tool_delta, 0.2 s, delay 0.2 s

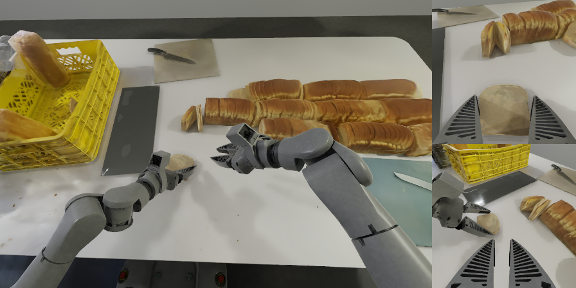R -9 570 298, -59 72 37, 53 0 85, 31. L -158 690 323, 24 71 66, 94 0 -34, 110. Camera 721, -2 86 51, 100 3 0

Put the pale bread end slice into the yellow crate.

R500500500500500500501 L502499511500500499502
